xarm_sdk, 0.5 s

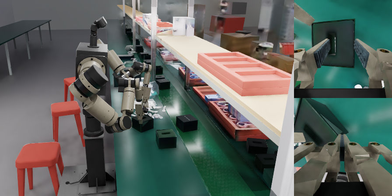R 286 -108 86, 9 33 -94, -24 -91 -34, 0. L 298 0 98, -23 -34 -91, -50 85 -19, 47. Camera 93 -1769 858, 13 93 -34, 99 -14 0
right.set_servo_cartesian([286.3, -108.1, 85.9, -160.1, -0.1, -14.7])
right.set_gripper_position(0)
left.set_servo_cartesian([297.9, -0.4, 97.6, -168.3, -21.3, -154.0])
left.set_gripper_position(523)

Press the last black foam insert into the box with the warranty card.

right.set_servo_cartesian([286.3, -108.2, 86.0, -160.1, -0.1, -14.7])
right.set_gripper_position(4)
left.set_servo_cartesian([297.8, -0.6, 123.8, -168.3, -21.3, -154.0])
left.set_gripper_position(517)
